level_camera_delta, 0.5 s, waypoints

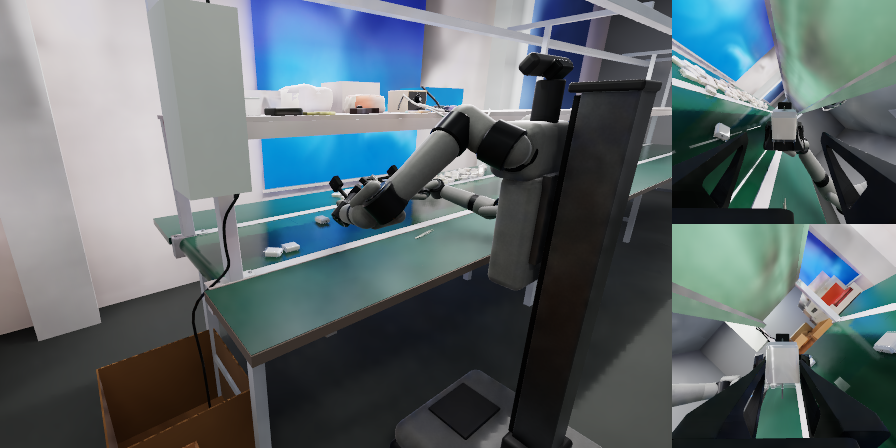R 154 272 1305, -89 -32 -33, -45 72 52, 39. L 107 275 1256, 45 -30 84, 45 -73 -51, 89. Camera 442, 0 31 95, 100 0 0

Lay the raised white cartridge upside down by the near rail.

R500499499500500500484 L514482538500500500482
